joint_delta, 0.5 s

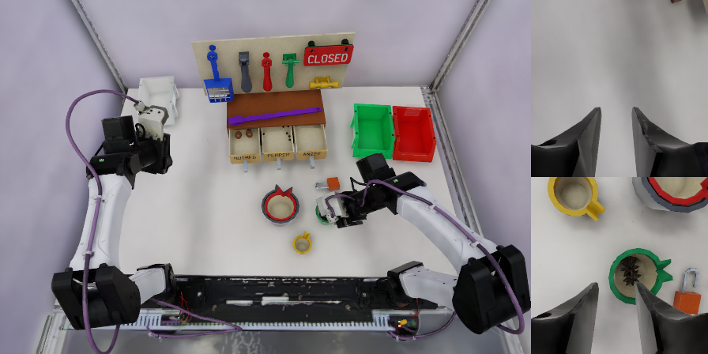R joints 21 67 44 -48 -38 -82, 189 -146 102, -1 66 -75, 94 26 22, 36. L joints 7 67 61 -41 15 16, 311 308 201, 68 -18 -71, -25 -97 0, 28. Camera -166 14 957, 49 3 -87, 1 -100 -3

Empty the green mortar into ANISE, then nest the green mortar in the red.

R478499452554452515501 L500500500500500500501
